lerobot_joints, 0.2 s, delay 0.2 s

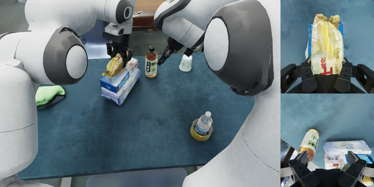R joints 9 7 -8 -127 36 142 52, 589 -183 218, 22 36 -91, -84 54 0, 85. L joints -13 41 -12 -74 11 93 141, 609 31 185, -29 20 -94, 54 84 1, 51. Camera -77 -28 799, 62 -4 -78, -8 -100 -1
{"right_j1.pos": 9.3, "right_j2.pos": 6.8, "right_j3.pos": -7.6, "right_j4.pos": -126.8, "right_j5.pos": 36.2, "right_j6.pos": 142.4, "right_j7.pos": 52.3, "right_grip.pos": 100, "left_j1.pos": -13.0, "left_j2.pos": 40.6, "left_j3.pos": -12.2, "left_j4.pos": -73.6, "left_j5.pos": 11.4, "left_j6.pos": 93.2, "left_j7.pos": 141.4, "left_grip.pos": 60}

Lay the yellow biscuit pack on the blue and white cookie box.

{"right_j1.pos": 9.3, "right_j2.pos": 6.8, "right_j3.pos": -7.6, "right_j4.pos": -126.8, "right_j5.pos": 36.2, "right_j6.pos": 142.4, "right_j7.pos": 52.3, "right_grip.pos": 100, "left_j1.pos": -12.8, "left_j2.pos": 41.4, "left_j3.pos": -12.3, "left_j4.pos": -74.4, "left_j5.pos": 11.2, "left_j6.pos": 94.9, "left_j7.pos": 141.6, "left_grip.pos": 60}
